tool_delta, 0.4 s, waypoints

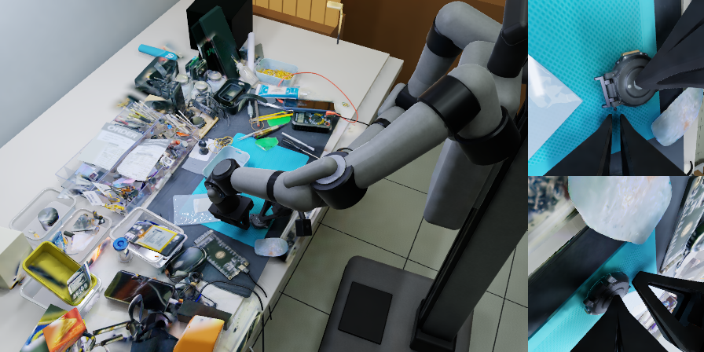R 5 1044 784, -68 72 -12, -59 -64 -50, 0. L -41 1053 764, 40 92 -2, 77 -34 -54, 7. Camera 1068, 1 75 66, 100 -1 0

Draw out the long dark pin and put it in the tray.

R504472507509501500500 L504499501501499500501
